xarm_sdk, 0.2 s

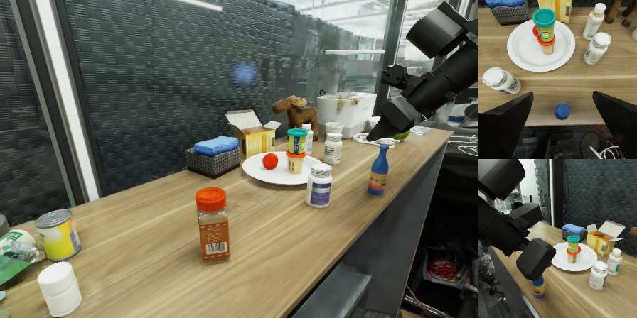R 378 -4 135, 64 0 -77, -1 -100 0, 76. Camera 214 554 277, 68 -64 -36, -69 -72 -2
arm.set_servo_cartesian([377.6, -3.9, 135.2, -179.7, -39.5, -0.9])
arm.set_gripper_position(755)

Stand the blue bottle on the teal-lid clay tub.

arm.set_servo_cartesian([365.3, -4.8, 130.7, -179.8, -40.1, -1.2])
arm.set_gripper_position(762)
